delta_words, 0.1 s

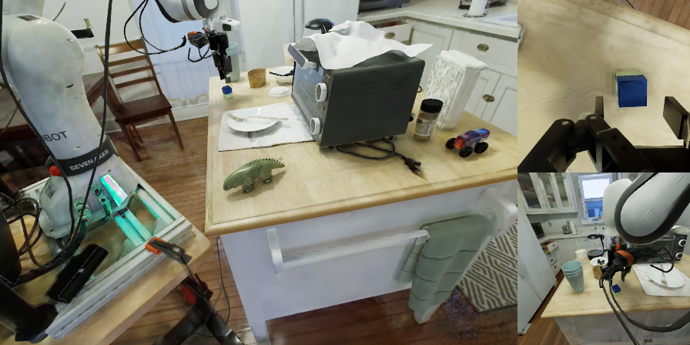R -169 319 1024, 0 100 0, -47 0 88, 59. Camera 396, -7 62 78, 99 11 0

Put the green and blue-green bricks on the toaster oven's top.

R left 1 down 26 away 4 ccw 3 close 1
